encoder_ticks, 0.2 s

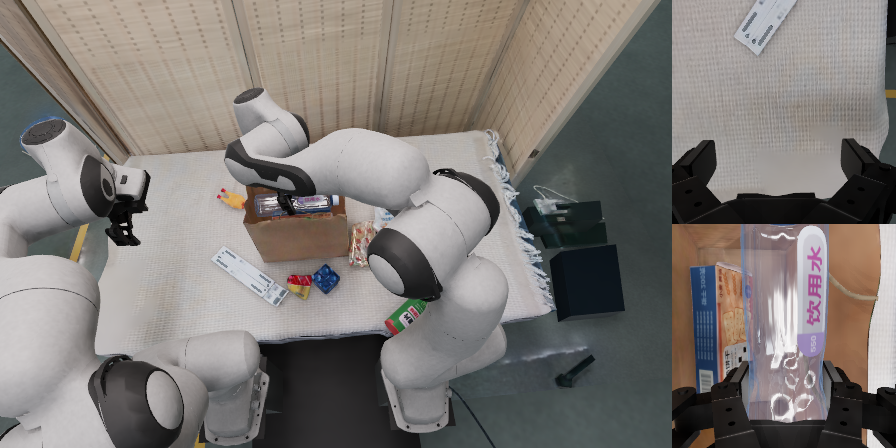R joints 13 10 26 -110 -3 103 83, 417 67 259, -22 -15 -96, -97 -2 23, 46. L joints 8 -35 17 -144 10 109 65, 327 420 341, 0 0 -100, -100 2 0, 85. Camera -122 -35 1132, 47 -2 -88, -6 -100 -1
2191,2160,2341,796,2009,3223,2987,46,2136,1645,2241,412,2162,3286,2784,85

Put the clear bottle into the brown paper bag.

2193,2185,2339,757,1993,3296,3002,30,2136,1645,2241,412,2162,3286,2784,85
